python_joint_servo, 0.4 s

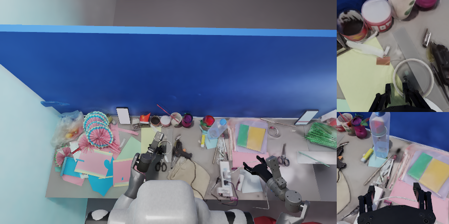R joints -54 24 56 -118 22 23 59, 257 -424 230, 74 33 -59, 40 -91 0, 72. L joints 11 2 22 -107 4 61 -4, 378 53 43, 53 -24 -81, -42 -91 0, 23. Camera 78 5 1322, 38 -1 -93, 0 -100 1
right.servo_j([-0.936, 0.421, 0.969, -2.053, 0.392, 0.394, 1.036])
right.gripper.move(0.072)
left.servo_j([0.192, 0.043, 0.378, -1.874, 0.074, 1.057, -0.069])
left.gripper.move(0.023)

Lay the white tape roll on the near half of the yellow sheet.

left.servo_j([0.151, 0.058, 0.388, -1.794, 0.009, 1.013, -0.029])
left.gripper.move(0.022)
